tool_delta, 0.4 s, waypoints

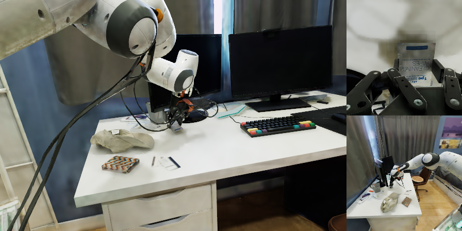R -21 336 972, -23 92 31, -84 -2 -54, 56. Camera 371, -2 29 96, 100 8 0

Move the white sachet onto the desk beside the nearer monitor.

R500487509502502499461
